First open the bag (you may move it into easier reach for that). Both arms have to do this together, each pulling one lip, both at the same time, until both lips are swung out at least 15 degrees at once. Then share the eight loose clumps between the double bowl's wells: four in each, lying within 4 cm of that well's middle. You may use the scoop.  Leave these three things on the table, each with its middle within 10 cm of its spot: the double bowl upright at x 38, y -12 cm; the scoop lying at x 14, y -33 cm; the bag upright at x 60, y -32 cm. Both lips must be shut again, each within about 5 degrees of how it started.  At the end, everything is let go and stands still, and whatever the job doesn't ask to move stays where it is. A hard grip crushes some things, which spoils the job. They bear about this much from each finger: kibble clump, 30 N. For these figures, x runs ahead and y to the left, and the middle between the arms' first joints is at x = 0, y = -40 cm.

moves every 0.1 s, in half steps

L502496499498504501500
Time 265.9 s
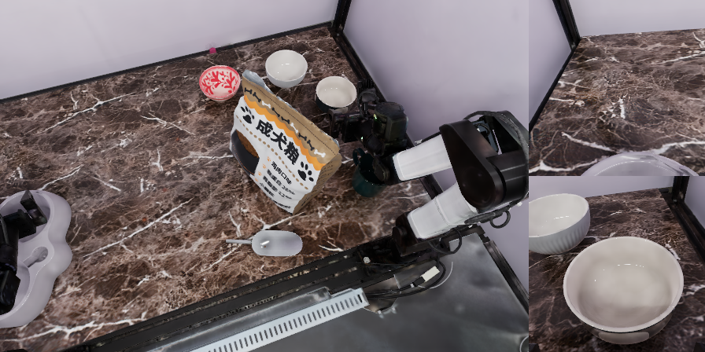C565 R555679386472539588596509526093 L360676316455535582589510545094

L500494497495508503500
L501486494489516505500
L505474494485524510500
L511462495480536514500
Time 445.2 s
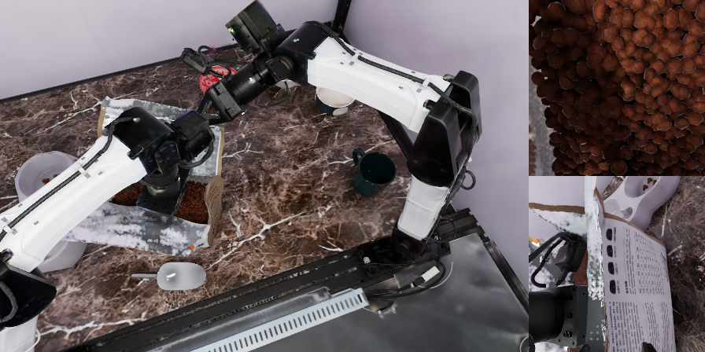C565 R470635342420552469514566574031 L454665310486599499523504597013

L502514503
L502514503
L504514502
L504514502
L502514503
L502514503
L502514503498500501514
L504514502498500501512
L502512503498500501509
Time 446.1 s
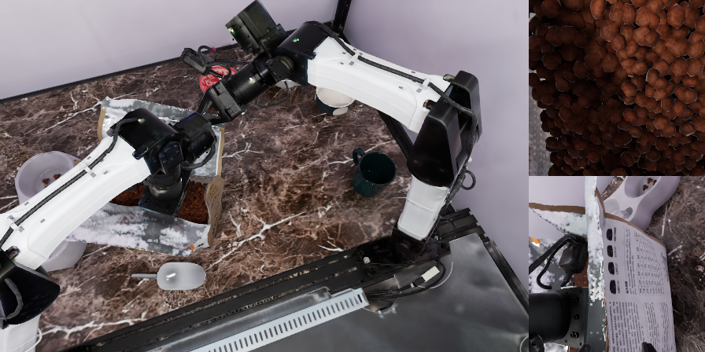C565 R470635342420552469514566574031 L454667310485599497523506597024

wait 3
L502504503
L502504503
L502504503
L502504503
L502504503
L502504503
L502504503502500499495
L502504503502500499495
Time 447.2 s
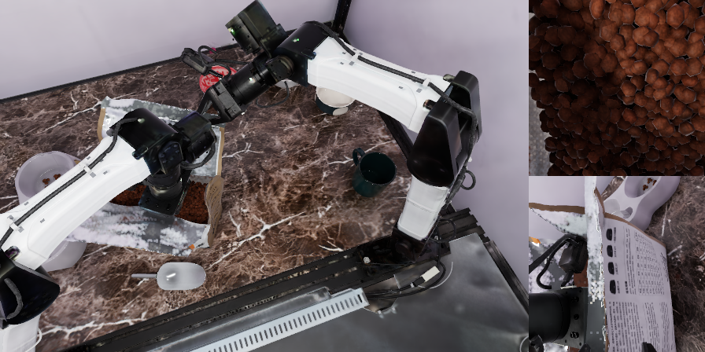C565 R470635342420552469514566574031 L454667311485599498523506597022

L502504503502500499495
L500504500500500500495
L500504500500500500495
L499504498500500500495
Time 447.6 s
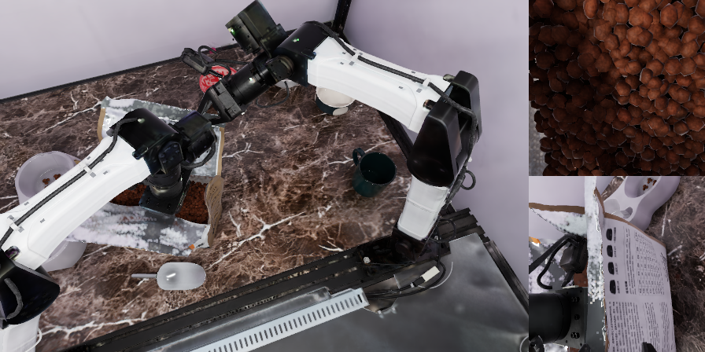C565 R470635342420552469514566574031 L454667311485599499523505597018

L499504498500500500495
L500504497500500500495
L499504498500500500495
L499504498500500500508
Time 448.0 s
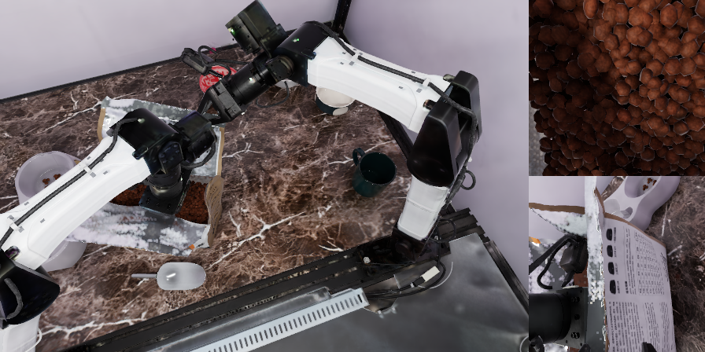C565 R470635342420552469514566574031 L454667311485599499523505597017

L500504497
L500504497
L500504497
L500504497
L500504497
L500504497
L500504497
L499492498502500499500
L499480498503500498500
L500444500512500489500
L503408500520500483500
L501366504532500475500
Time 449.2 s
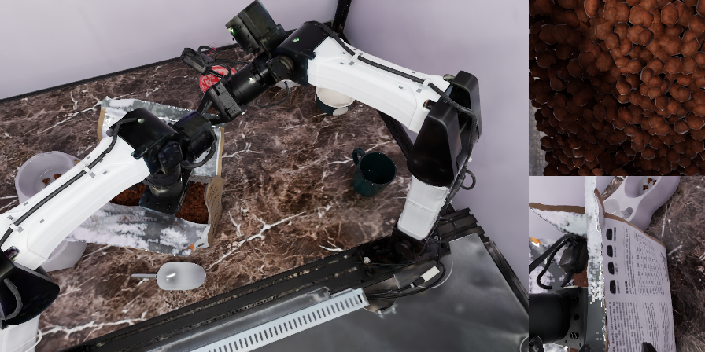C565 R470635342420552469514566574031 L454666311486599499523504597017

L499326508543500467500
L499338508541500468500
L472336512544500472500
L447344515541498478500
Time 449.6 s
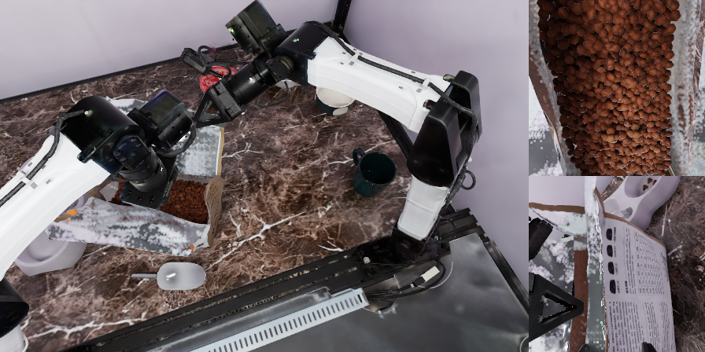C565 R470635342420552469514566574031 L454649311498599513522487597017

L426366520537498484500
L410378522535500490500
L402392517533502494500
L430418508526506499500
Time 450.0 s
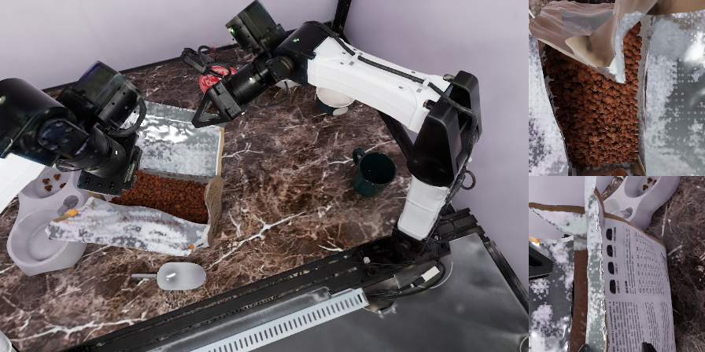C565 R470635342420552469514566574031 L443636315502597524517476595017

L427446500518506502500
L422462496513508505500
L404468496510506508500
L426458503514506502500
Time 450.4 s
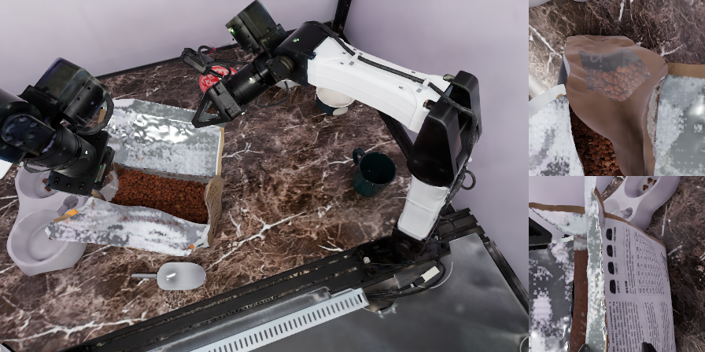C565 R470635342420552469514566574031 L431636314498598522518479596017

L429464496511508502500
L431480485505510504500
L418496477497510507500
L432488484502508503500
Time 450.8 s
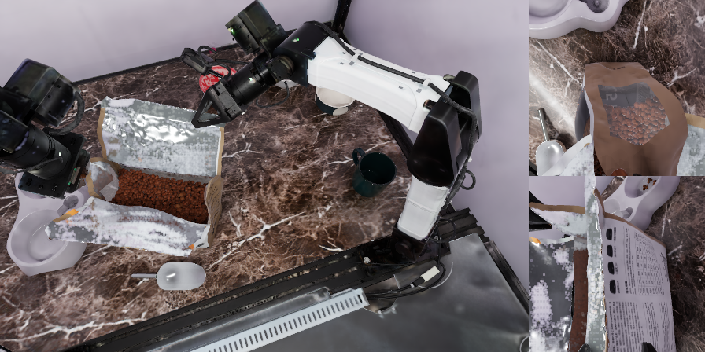C565 R470635342420552469514566574031 L420639312495598516519485597017

L435488484501508502500
L436494479498510501500
L427502476495510503500
L437496481498508504500
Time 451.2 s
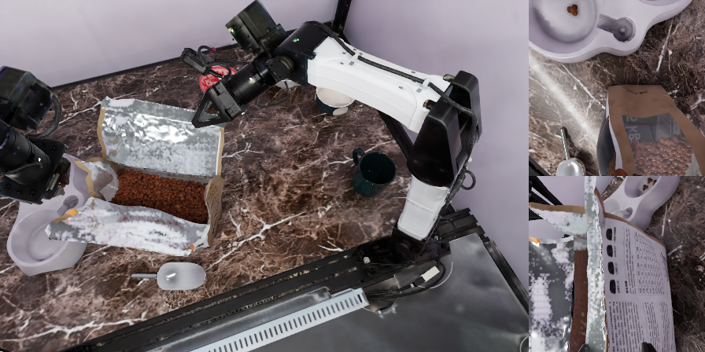C565 R470635342420552469514566574031 L409643309492599508519494598017

L443504481501510502500
L445514480503510500500
L438526478501510502500
L451510496510508500500
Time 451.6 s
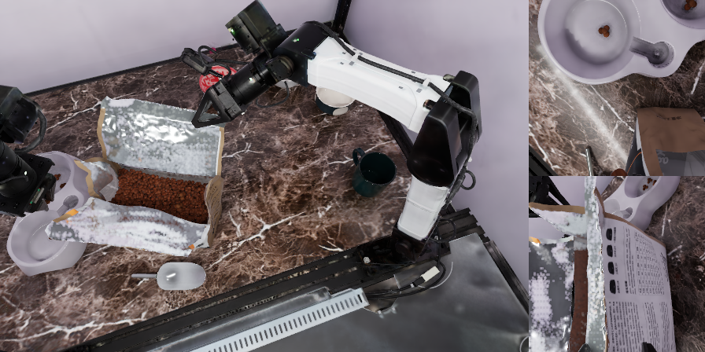C565 R470635342420552469514566574031 L400651304490600498519504598017

L457516506516508498500
L463526509518510497500
L457540506518508497500
L463526514520508498500
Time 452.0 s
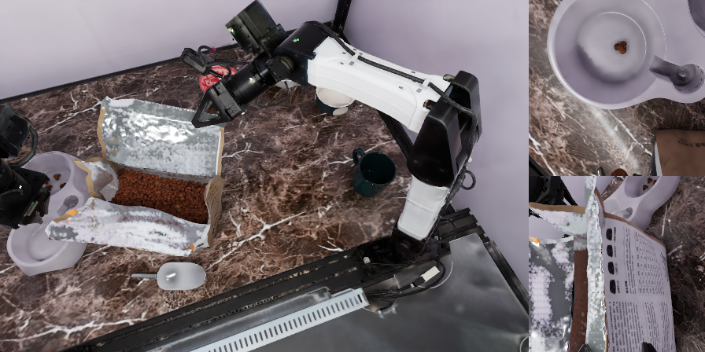C565 R470635342420552469514566574031 L394660300491599494520508598017

L464528518522508497500
L463532521522508497500
L457542516520508498500
L462528519522508499500
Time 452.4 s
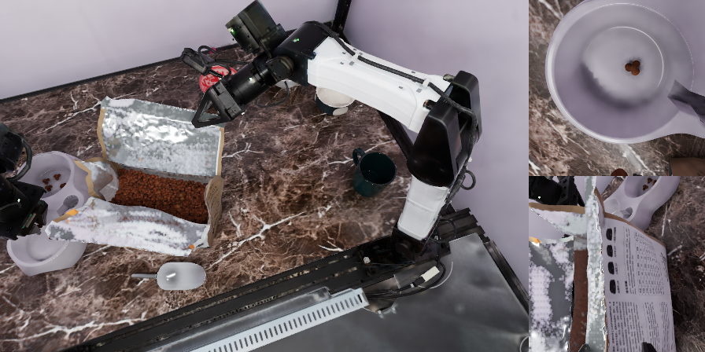C565 R470635342420552469514566574031 L388670298493599492520509598017

L466526524522508499500
L469518529524508500500
L470520526522508499500
L470516524520508501500
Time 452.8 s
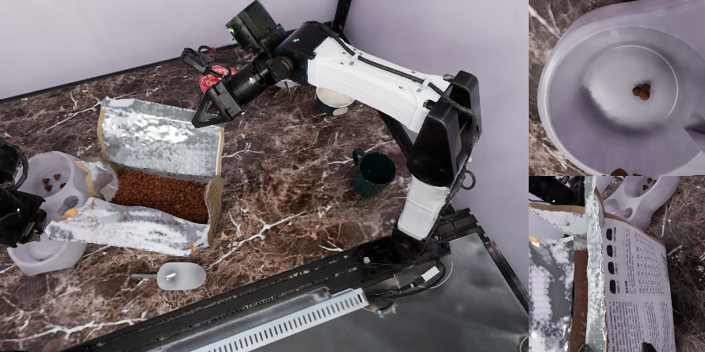C565 R470635342420552469514566574031 L384678297494600493521509597017

L474508526520508501500
L480502527520508501500
L481498525518506502500
L484498526517506503500
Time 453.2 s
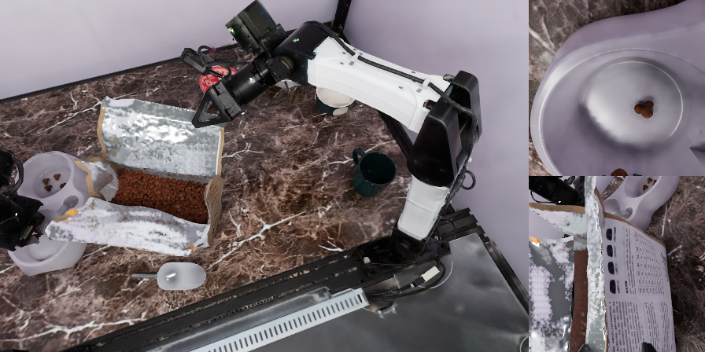C565 R470635342420552469514566574031 L381681297495600494522507597017

L485498523517506503500
L483498522514504502500
L482500520514504502500
L483498522514504502500
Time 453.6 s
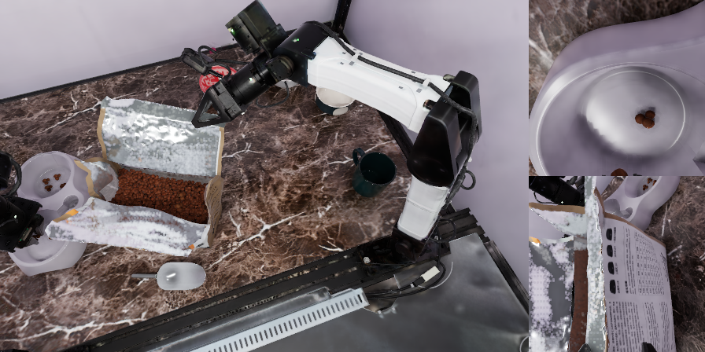C565 R470635342420552469514566574031 L380683297494600495522506597017

L488496521514504502500
L491492521514504502500
L492488523514504502500
L493486522511504502500
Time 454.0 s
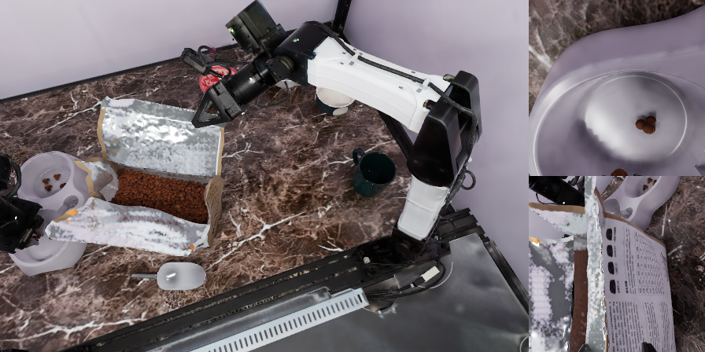C565 R470635342420552469514566574031 L379684297494600496522505597017

L493486522511504502500
L492486520511504502500
L494486519511504502500
L495486518510502503500
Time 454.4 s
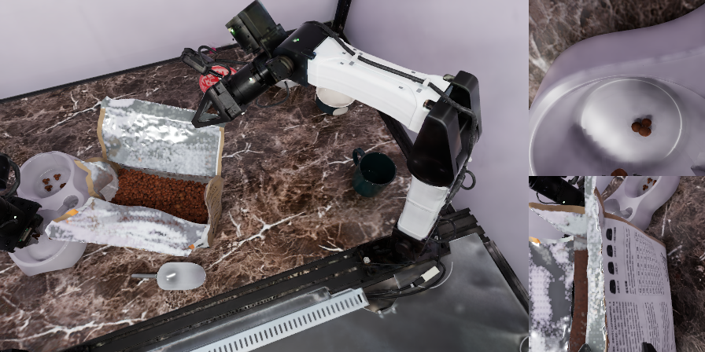C565 R470635342420552469514566574031 L379684298494600498523504597017

L498486514508502501500
L498486511507500503500
L499486508
L499488508
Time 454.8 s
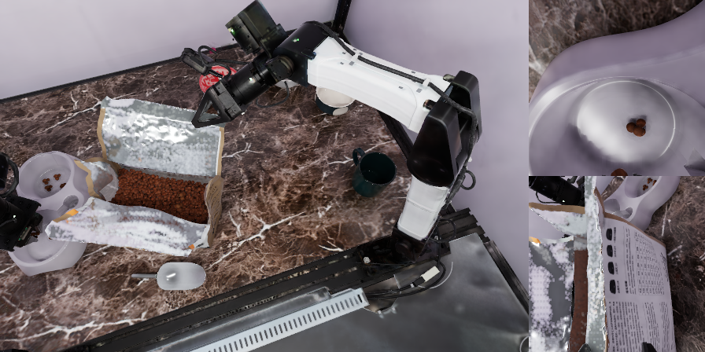C565 R470635342420552469514566574031 L379683299494600500524502597017

L497492507
L498496504
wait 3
L506514491
L513528484
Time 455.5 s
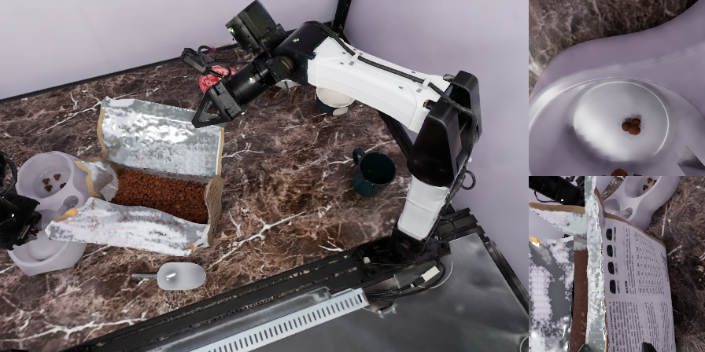C565 R470635342420552469514566574031 L378682300493600502524500597017

L520542473
L528556460
L523564469
L511566485
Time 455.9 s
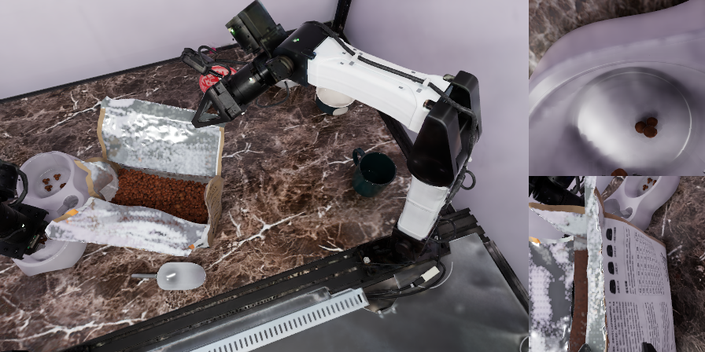C565 R470635342420552469514566574031 L381688296493600502524499597017

L504556495
L504552495
L505546487492500499500
L506538481492500499500
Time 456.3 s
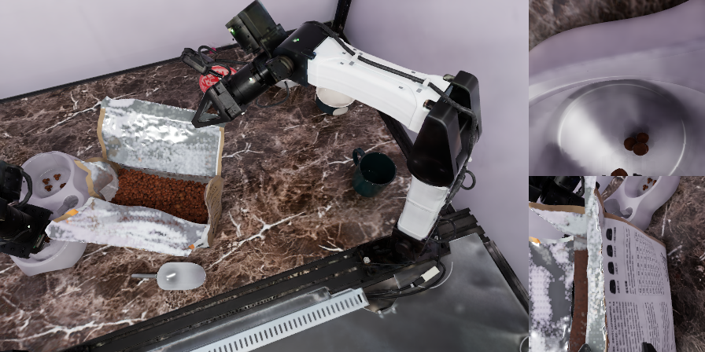C565 R470635342420552469514566574031 L381691298493600506523496597017

L507532478489500498500
L507530475489500498500
L506530474489500498514
L506530474489500498511
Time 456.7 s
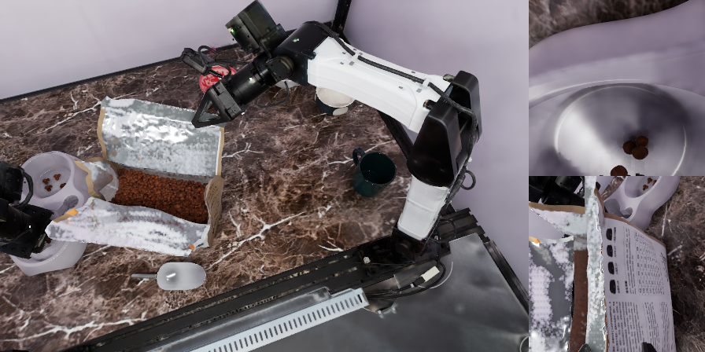C565 R470635342420552469514566574031 L381693298493600505523497597025

L506526477489500498507
L504516485492500499500
L504506495
hold
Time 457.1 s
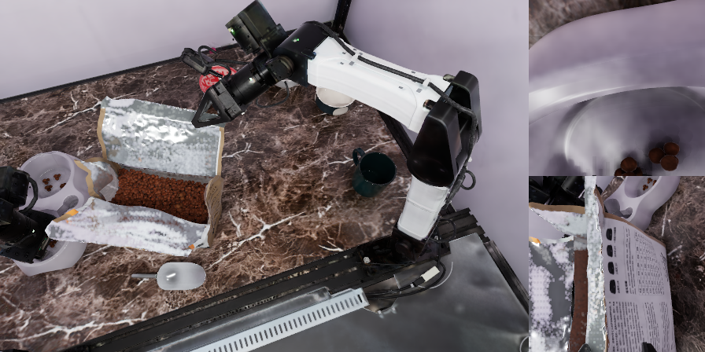C565 R470635342420552469514566574031 L381695296494600501523500597028

L504482499
L507466500
L514424502500502500500
L519384509
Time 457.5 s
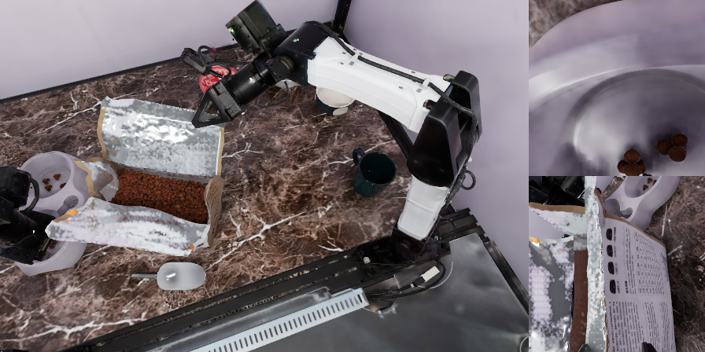C565 R470635342420552469514566574031 L382693295494600499524503597028

L529346521508502501500
L542332517508502501500
L539370500
L531410485
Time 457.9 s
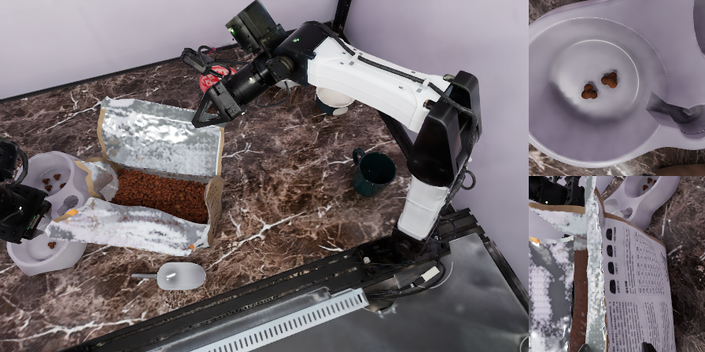C565 R470635342420552469514566574031 L388672301494600507526495596028

L513452476491496501500
L505470479493496500500
L500474490
L499476498
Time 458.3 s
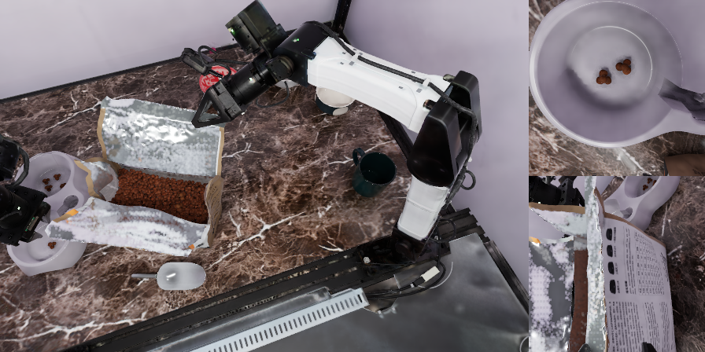C565 R470635342420552469514566574031 L389670298494600502524500597028

L498476501
L500476503
L500480503
L500486500
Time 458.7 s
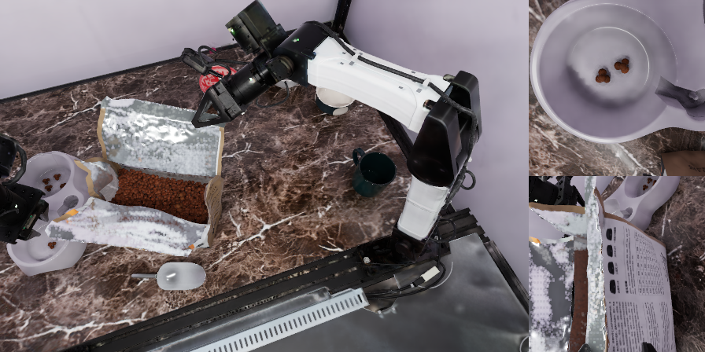C565 R470635342420552469514566574031 L389668299494600502524500597028

L499490498
L499494498
L498496501
hold
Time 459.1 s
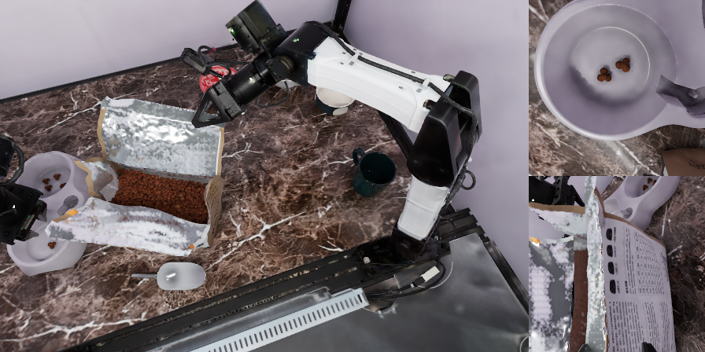C565 R470635342420552469514566574031 L389667298494600502524499597028

hold
hold
L519470509501502502500
L535438515503502500500
L556402524504502502500
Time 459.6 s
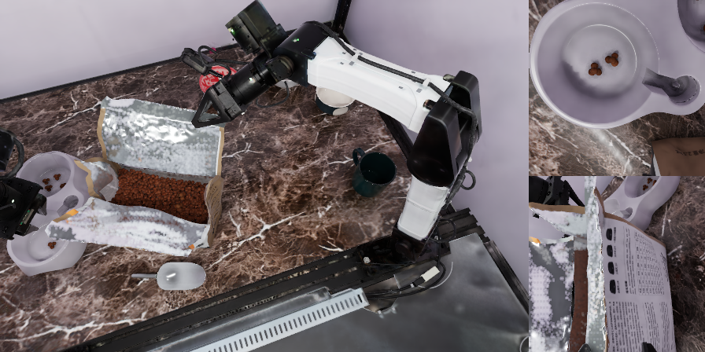C565 R470635342420552469514566574031 L392660301493599507526495596028

L567390519500500500500
L575400513497498500500
L582414508494498499500
L579442508497496500500
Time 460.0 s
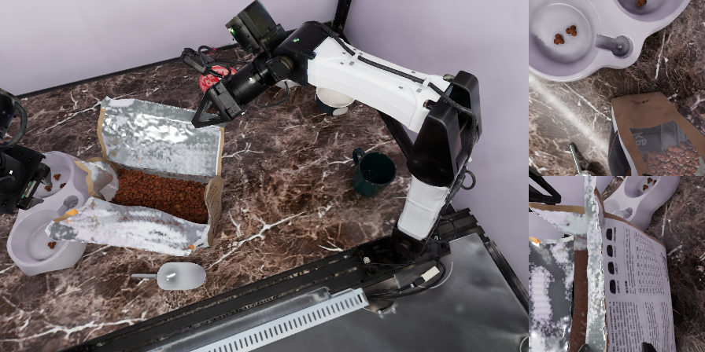C565 R470635342420552469514566574031 L406640308495598517529485594028

L576460510499494498500
L570476512502494499500
L548490513500494500500
L553492519503494498500
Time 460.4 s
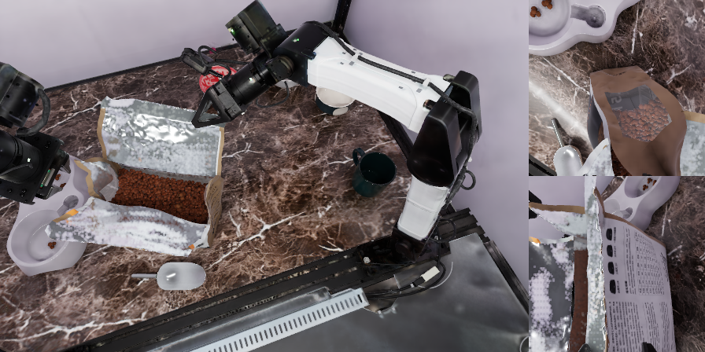C565 R470635342420552469514566574031 L417633309498598522530480593028

L558490523508494497500
L575484530512496496500
L562492525508496497500
L564502521505496497500
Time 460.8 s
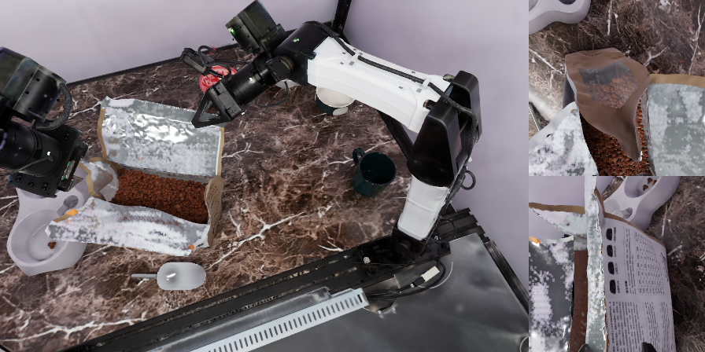C565 R470635342420552469514566574031 L427628312501596529529472591028

L568512516503494498500
L585512516505496497500
L568514513
L568520513502496496500
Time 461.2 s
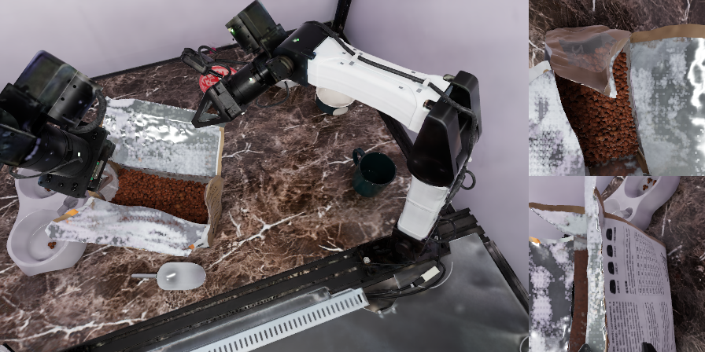C565 R470635342420552469514566574031 L438627312503595532529469590028

L569526510503494493500
L587528509504496492500
L577526512504498492500
L578534516510496486500
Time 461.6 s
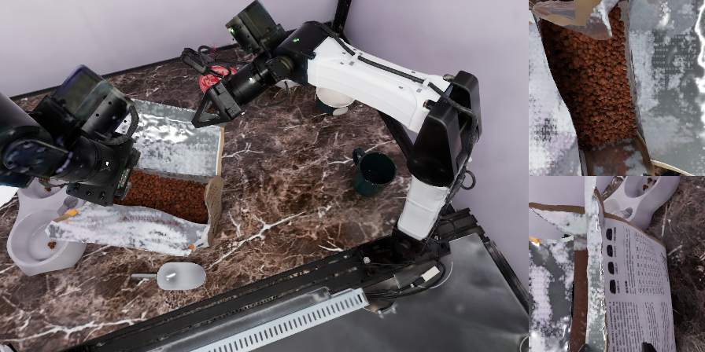C565 R470635342420552469514566574031 L448629310506594533529467590028

L579540518518494480500
L564538518515496482500
L560534512525498473500
L554524518537496462500
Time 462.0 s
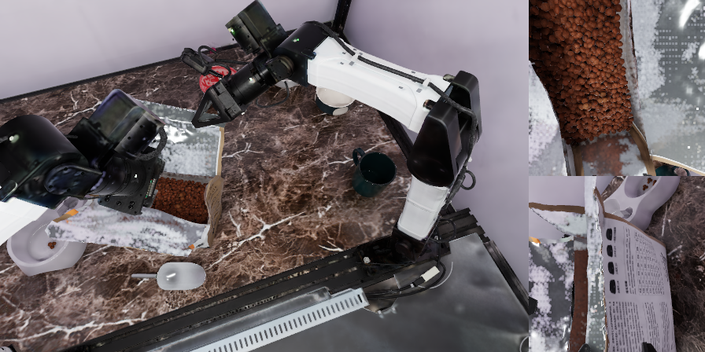C565 R470635342420552469514566574031 L455637310511592537526462589028

L550536511543496457500
L561528518550498450500
L568522528547500452500
L566524534540502460500
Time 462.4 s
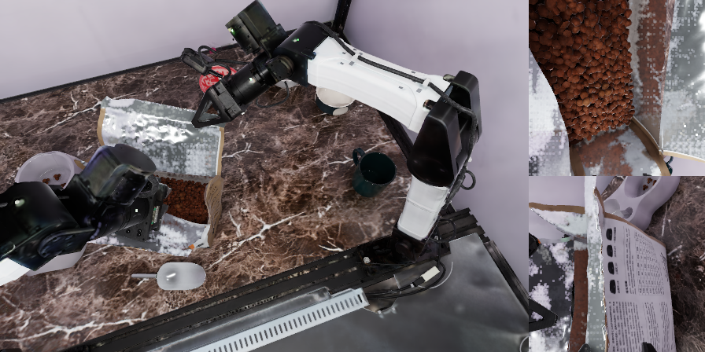C565 R470635342420552469514566574031 L459645307525583550519445581028

L554518535521502478500
L542518532504504495500
L528528529486500512500
L523540525475498523500
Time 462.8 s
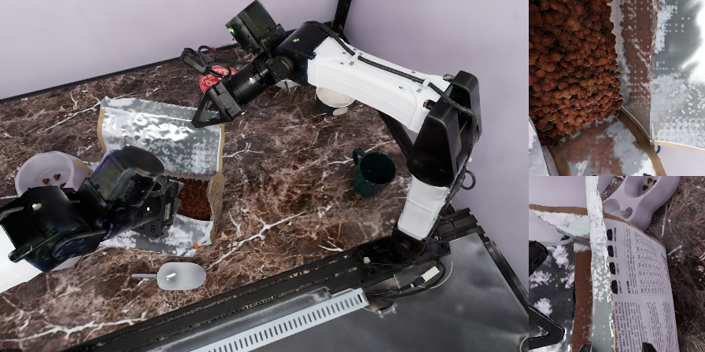C565 R470635342420552469514566574031 L464645310528580553518442580028

L508548511464496533500
L494550499458496537500
L487550492454496539500
L481554487453498541500
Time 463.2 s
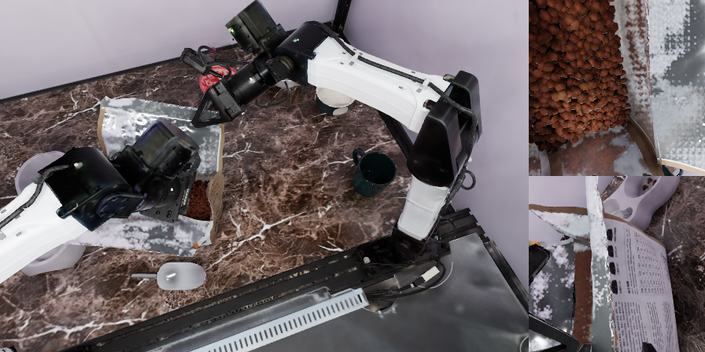C565 R470635342420552469514566574031 L467648313515590540524457587028

L476552483459498536500
L473552480460500533500
L473548480460498533500
L478542486464498528500
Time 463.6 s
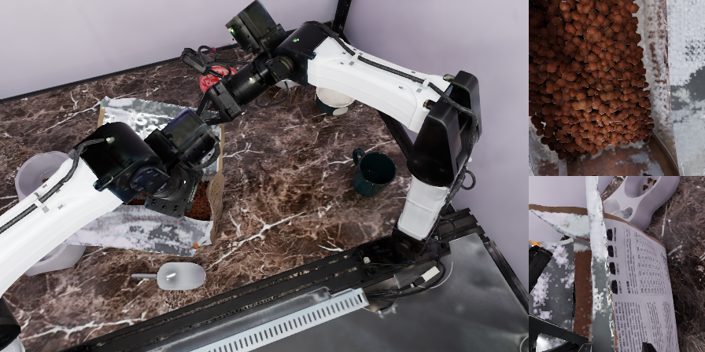C565 R470635342420552469514566574031 L467651313502596527528473592028

L479542488467498526500
L476544483467498523500
L480534485475498517500
L482528488481498511500
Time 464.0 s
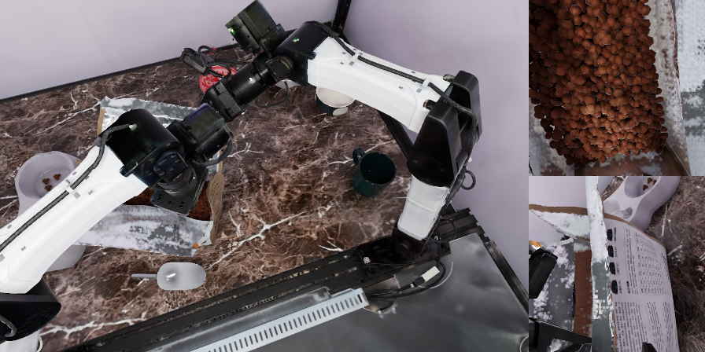C565 R470635342420552469514566574031 L466653312495598519530483594028

L481528487484498509500
L483526490486498508500
L488526494487498506500
L489524495489498505500
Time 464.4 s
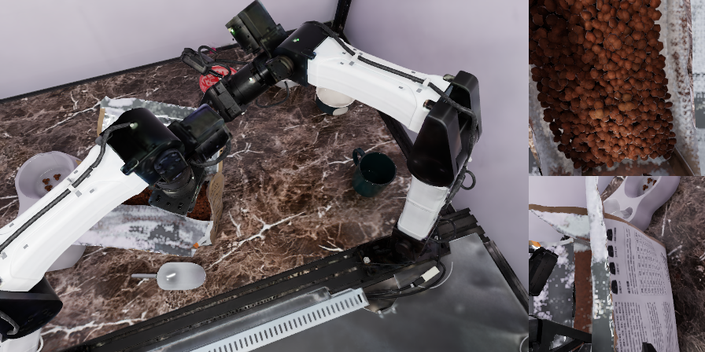C565 R470635342420552469514566574031 L465654312493598516530486595028

L491522494489500505500
L493512493493500505500
L493504490495502503500
L493502490
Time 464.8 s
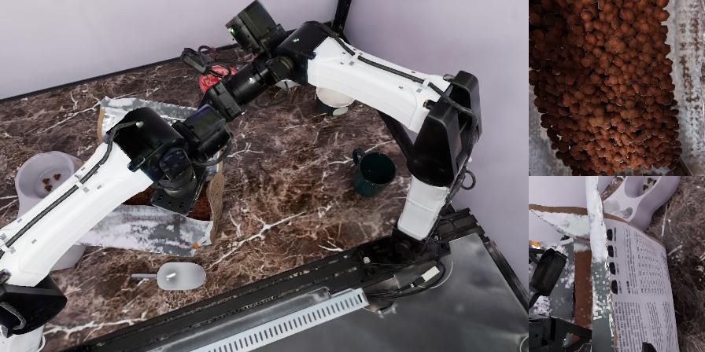C565 R470635342420552469514566574031 L465656312493599514529489595028

L491500491
L491500491
L493500493
L493500493
L493500493
L493500493
L493500493
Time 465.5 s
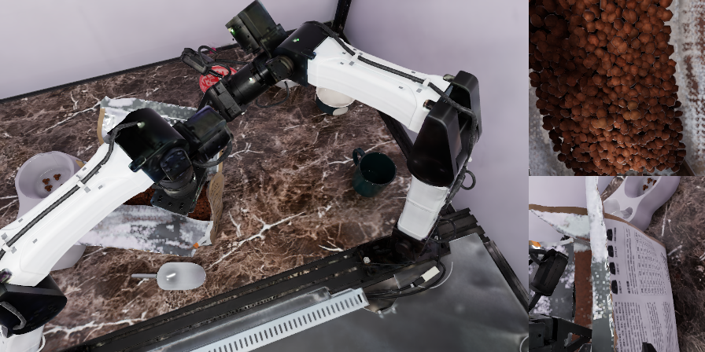C565 R470635342420552469514566574031 L465657312492599513530490595028

L494496495
L494496495
L495496496
L495496496
L495496496
L495496496
L495496496
L495496496
L478504496492494503500
L462512498485488503500
L448520495480484502500
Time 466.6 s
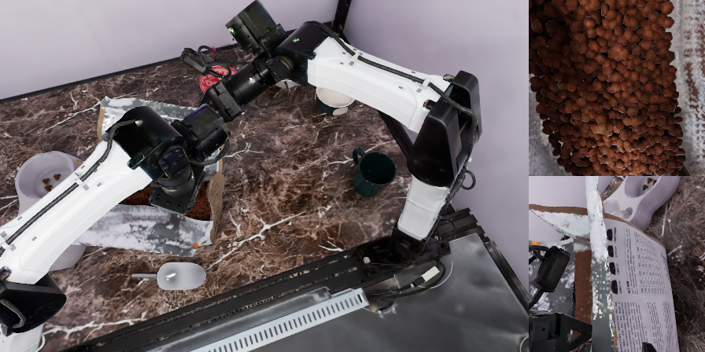C565 R470635342420552469514566574031 L463657313492599511527491596028

L438526492473480504500
L454520483478486503500
L476504480486492500500
L488498476490496502500
